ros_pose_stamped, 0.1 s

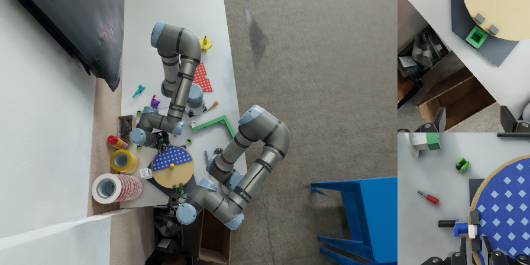R 298 -90 161, -26 4 -96, 15 99 0, 22. L 297 299 272, 0 -1 -100, -87 -50 1, 66. Camera 219 244 1429, -11 -24 -96, -91 42 0
right_pose: {position: {x: 0.2983, y: -0.0896, z: 0.1612}, orientation: {x: -0.077, y: -0.988, z: -0.009, w: 0.133}}
right_gripper: {position: 0.0224}
left_pose: {position: {x: 0.2968, y: 0.2991, z: 0.2717}, orientation: {x: 0.866, y: -0.500, z: 0.000, w: 0.003}}
left_gripper: {position: 0.0663}

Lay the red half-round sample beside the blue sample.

right_pose: {position: {x: 0.2802, y: -0.1197, z: 0.1841}, orientation: {x: -0.098, y: -0.987, z: -0.024, w: 0.125}}
right_gripper: {position: 0.0223}
left_pose: {position: {x: 0.2967, y: 0.2991, z: 0.3072}, orientation: {x: 0.866, y: -0.500, z: 0.000, w: 0.003}}
